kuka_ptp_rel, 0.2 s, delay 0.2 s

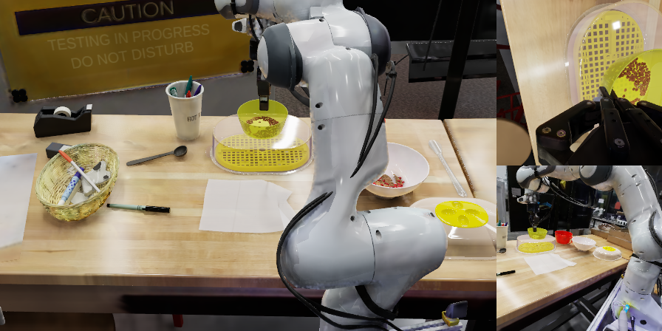R joints -5 37 1 -72 3 94 -76, 663 -41 104, -25 9 -96, -91 33 27, 3. Camera -654 353 917, 78 -21 -59, -26 -97 0

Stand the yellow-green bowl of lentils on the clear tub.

GRIP(0.0)
